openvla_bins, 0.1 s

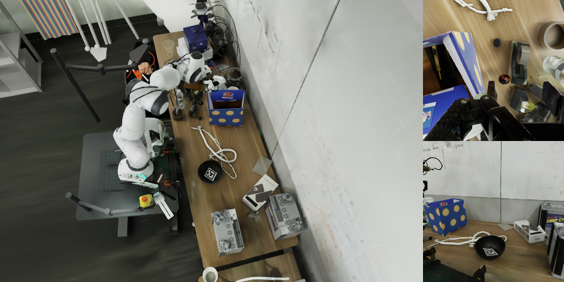R -92 -327 2045, -2 47 88, -96 -25 11, 55. Camera 1980, 0 -46 -89

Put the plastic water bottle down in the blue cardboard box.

120 124 131 129 131 134 168
